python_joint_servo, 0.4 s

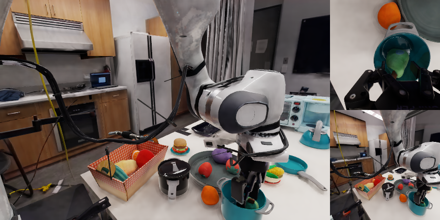R joints -12 27 -5 -127 5 153 71, 513 -170 68, -2 0 -100, 100 -5 -2, 63. Camera 117 -318 433, 60 75 -26, 78 -63 -3
arm.servo_j([-0.216, 0.475, -0.094, -2.221, 0.084, 2.676, 1.246])
arm.gripper.move(0.063)

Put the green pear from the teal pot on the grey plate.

arm.servo_j([-0.237, 0.514, -0.073, -2.217, 0.103, 2.732, 1.205])
